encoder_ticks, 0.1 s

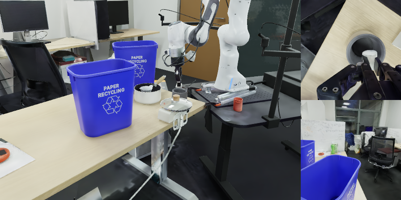R joints -6 -6 15 -159 9 147 29, 356 56 120, -10 3 -99, 48 88 -2, 15. Camera 894 1288 593, -26 -88 -40, -96 29 -1
1981,1983,2215,240,2148,3722,2376,15

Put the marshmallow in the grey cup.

1984,1971,2209,225,2171,3731,2342,0
